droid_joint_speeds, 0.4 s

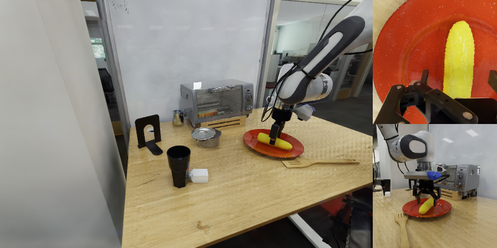R joints -12 15 -9 -134 6 151 -30, 477 -190 30, -1 0 -100, -7 100 0, 88. Camera 305 544 421, 66 -62 -42, -69 -72 -2

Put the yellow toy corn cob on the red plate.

[0.02, -0.15, -0.03, -0.01, -0.06, -0.14, 0.04, 0.00]
